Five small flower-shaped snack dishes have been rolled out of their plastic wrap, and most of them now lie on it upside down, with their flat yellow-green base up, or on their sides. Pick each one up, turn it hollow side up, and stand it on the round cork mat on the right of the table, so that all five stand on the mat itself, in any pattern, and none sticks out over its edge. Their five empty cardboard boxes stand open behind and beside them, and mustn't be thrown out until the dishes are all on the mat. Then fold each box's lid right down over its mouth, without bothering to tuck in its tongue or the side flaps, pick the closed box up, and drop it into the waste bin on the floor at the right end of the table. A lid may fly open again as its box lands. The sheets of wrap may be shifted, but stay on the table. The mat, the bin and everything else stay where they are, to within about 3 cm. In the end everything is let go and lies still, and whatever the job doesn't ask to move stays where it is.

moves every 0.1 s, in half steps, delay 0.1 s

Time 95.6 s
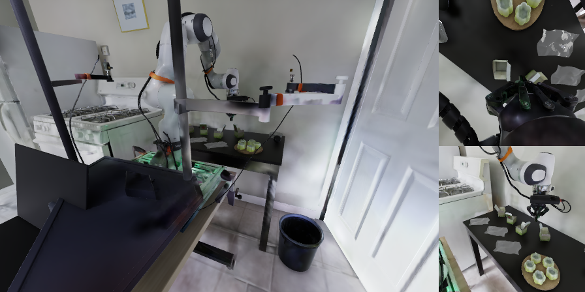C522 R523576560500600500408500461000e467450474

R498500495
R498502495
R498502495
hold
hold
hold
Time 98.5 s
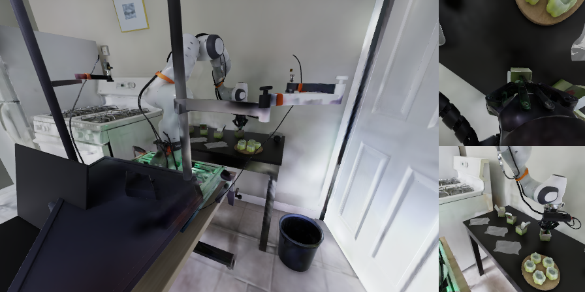C522 R541599565500600499407500462000e481467488

R496488518504498501540
R495490515504498501540
R496496511502498501540
R495500509501498503540
R495504509501498503540
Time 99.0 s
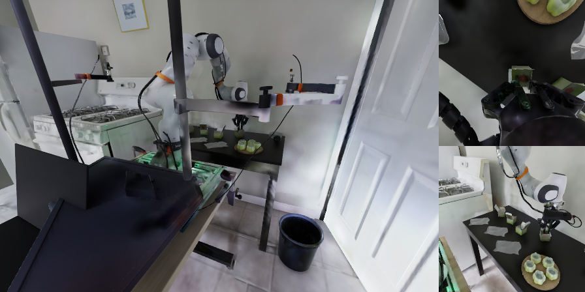C522 R541597566501600500407501462024e480466487

R495504509501498503540
R495504509501498503540
R496504507501500503540
R498518506499500502532
R501530504500500500523
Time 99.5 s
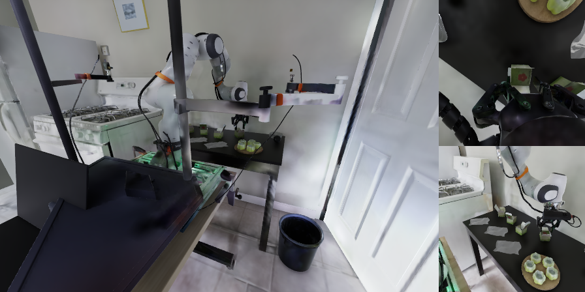C522 R540597567500600500408500462065e480467488

R503546503500500500515
R505558504500500500507
R508556507
R511548510
R514532513
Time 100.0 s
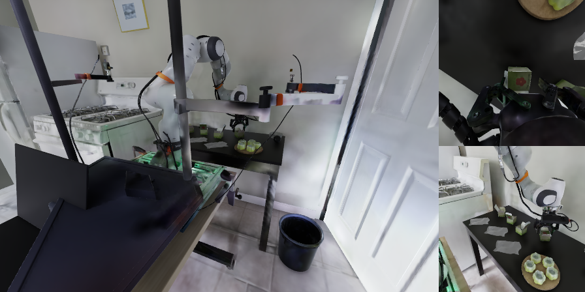C522 R538603566498600499408498462084e481469489

R514518513
R514510513
R514506513
R514508513503500497460
R513508513503500497460
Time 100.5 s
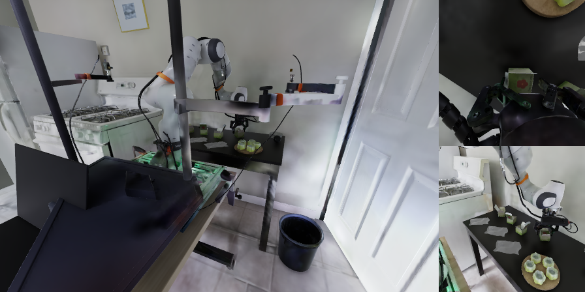C522 R539606566498600499408498462083e482471490

R511510510503500497460
R509508505501500498460
R506506502501500498460
R504506499501500498460
R504506499501500498460
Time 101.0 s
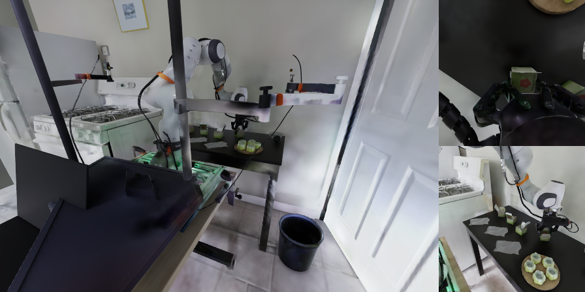C522 R540606568499600500408500462057e482471491

R503506499500500500460
R503506499
R503506499
R503488499
R503470499
R515452482500504500490
R524434466500508500490
R548424423499518502490
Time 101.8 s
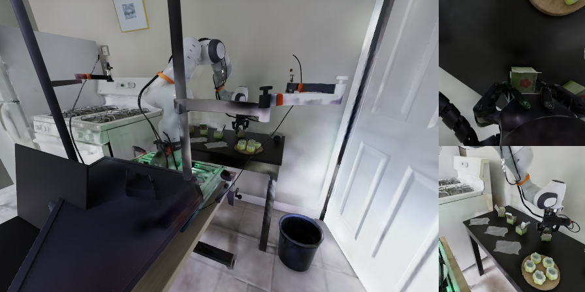C522 R542605567501600501407501462057e483471490

R564418387499524504490
R579426351496530505490
R582434329497534508490
R581446325497534508490
R576454327497534508490
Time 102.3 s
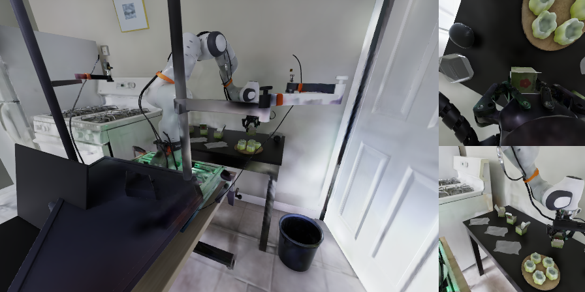C522 R562596548503600501402504479057e486466482

R573462331499532508490
R573466337499532508490
R574470341501530509490
R575472344501530509490
R580472348501530509490
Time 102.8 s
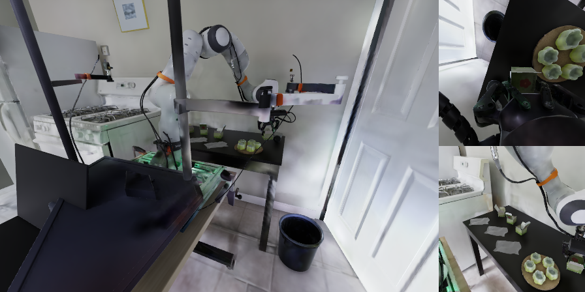C522 R584593517504600500400504500057e492464473

R587474352501530509490
R594478357501530509490
R599486361501528509490
R603492362501528509490
R606494363502526507490
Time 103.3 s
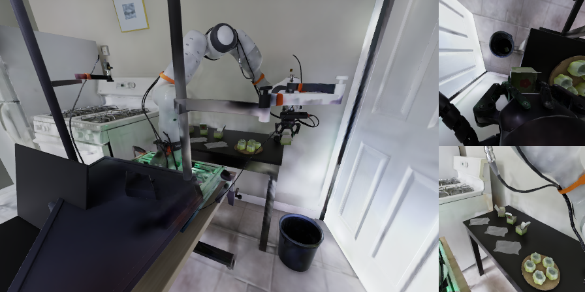C522 R604590486503600500402503520057e500466464

R609494362502526507490
R611492363502524507490
R602490376504520508490
R595488391504516508490
R572488421504510508490
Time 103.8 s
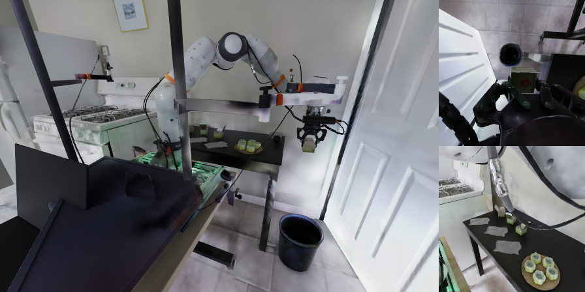C522 R624589458503600499406503535057e511477456

R554488447502506507490
R531490477502502507490
R515488494502502507490
R501488503504502506522
R495486502504502506522
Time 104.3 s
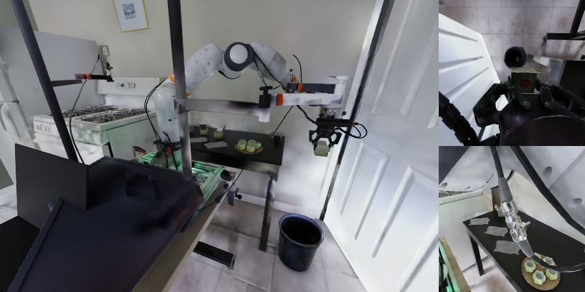C522 R633590448503600499407503537057e517486451

R492484499504502508522
R491484497504502508515
R492486497502502505507
R494492498
R496498501
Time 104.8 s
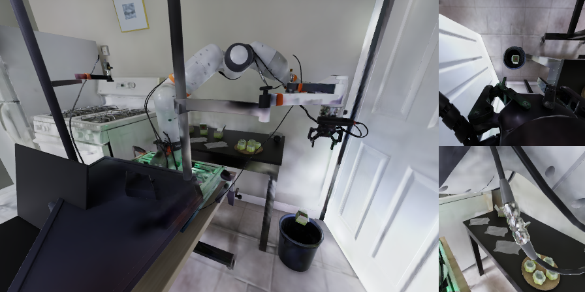C522 R633588448501600500407501537079e518486451

R494500504
R496500505
R497498503
hold
hold
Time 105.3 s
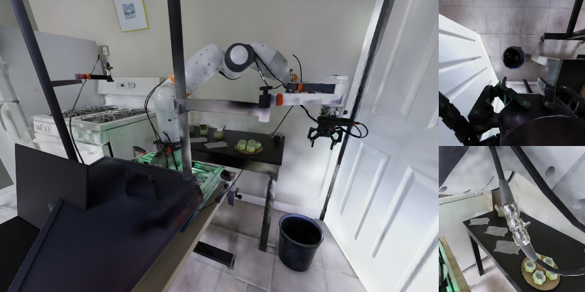C522 R633588449500600500407500538079e518486450

hold
hold
hold
hold
R485496512500502500460
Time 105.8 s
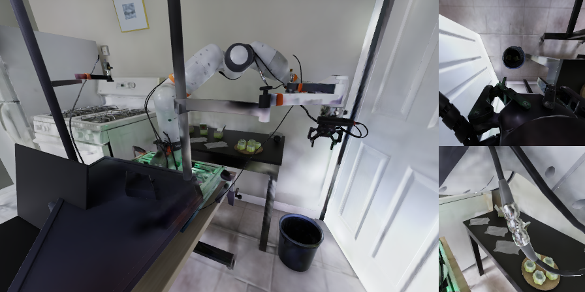C522 R633588448500600500407500538079e518486450

R473496524500502500460
R443494550500500500460
R416494571498500499460
R388490599497498497460
R365488614497498497460
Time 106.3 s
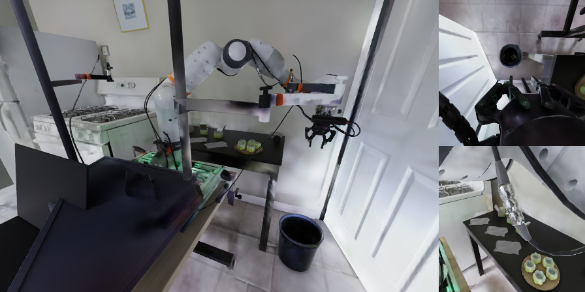C522 R627588456499600502408498538045e514481453

R347484619497498497460
R341482612495498496468
R339482605495498496477
R340482602495498496486
R343482600496498494494
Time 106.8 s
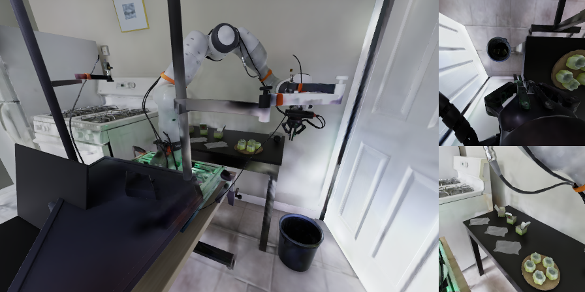C522 R603586483497600502407497537003e500465462

R347482602496498492500
R350482603496498492500
R352484604496498492500
R357484603498498493500
R360484604498500493500
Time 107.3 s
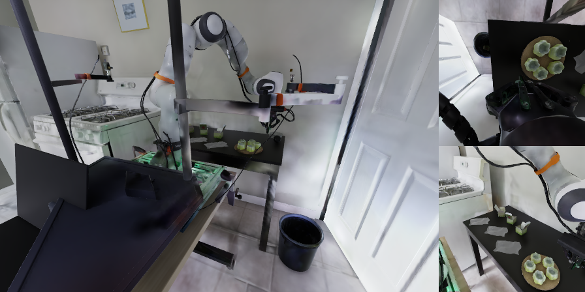C522 R574583507497600501407497536000e484454466

R365484604498500493500
R369484605499498491500
R370486608501498492500
R372486608501498492500
R376488609501500492500
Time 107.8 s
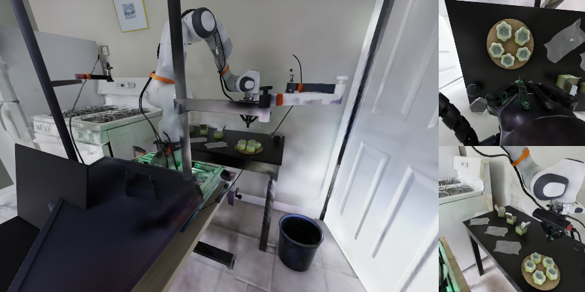C522 R547580531497600500406497535000e473449467

R378488608501500492500
R392490598500500494500
R407492586500500494500
R436494563500500494500
R463494546500500494500
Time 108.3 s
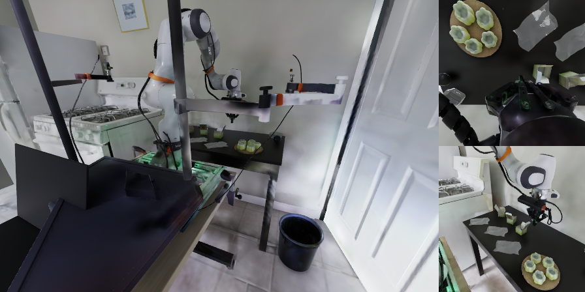C522 R522578552497600500406497534000e466448470

R490496524500500494500
R507498511500500494500
R516500503
R516500503
R516500503
